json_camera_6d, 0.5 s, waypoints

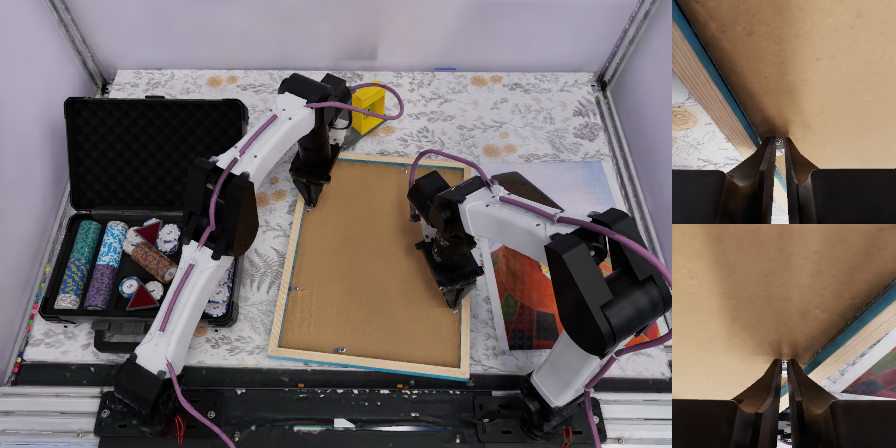R 201 128 961, 4 52 85, 95 -28 13, 7. L -45 -51 1078, 6 51 86, 93 28 -23, 7. Camera 929, -2 -51 -86
{"right": {"position": [0.201, 0.128, 0.961], "rotation": [-0.308, -0.803, 0.510, 0.950, -0.285, 0.126], "gripper": 0.007}, "left": {"position": [-0.045, -0.051, 1.078], "rotation": [0.358, -0.811, 0.463, 0.932, 0.279, -0.232], "gripper": 0.007}}

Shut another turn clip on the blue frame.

{"right": {"position": [0.201, 0.127, 0.951], "rotation": [-0.678, -0.601, 0.422, 0.732, -0.606, 0.313], "gripper": 0.000}, "left": {"position": [-0.044, -0.055, 1.071], "rotation": [0.744, -0.595, 0.304, 0.667, 0.629, -0.399], "gripper": 0.000}}
